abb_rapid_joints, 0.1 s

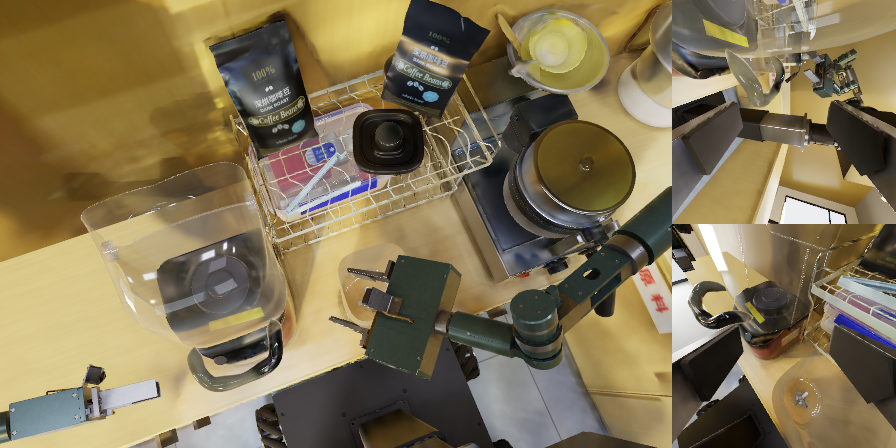R joints -30 78 -8 -118 7 65 69, 326 22 320, 54 63 -56, 76 -65 0, 70. L joints -84 -77 69 -107 -95 114 -10, 300 342 314, -9 -96 -26, -3 -26 96, 70. Camera 232 78 1070, 27 -10 -96, -34 -94 0
T_ROB_R: MoveAbsJ [-29.6,77.5,-8.3,-118.0,6.8,64.6,69.1], vmax, fine, tool0;
T_ROB_R: g_MoveTo 70.3;
T_ROB_L: MoveAbsJ [-84.1,-77.2,69.5,-107.0,-94.6,114.2,-10.3], vmax, fine, tool0;
T_ROB_L: g_MoveTo 70.1;

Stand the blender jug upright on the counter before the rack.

Stop;
